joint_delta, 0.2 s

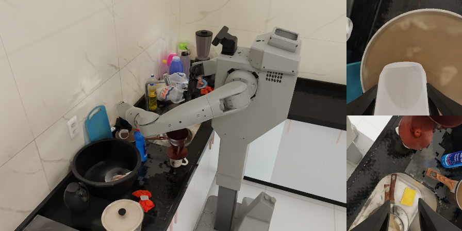R joints -37 -60 53 139 2 -30 70, 325 -62 485, -1 51 -86, 81 51 29, 34. L joints 71 34 -95 -71 35 46 36, 702 116 286, 18 -19 -96, -92 -37 -10, 55. Camera -195 1475 1504, 31 -76 -56, -93 -38 0

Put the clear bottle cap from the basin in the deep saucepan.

R500500500500500500500501 L495496499507500495498459
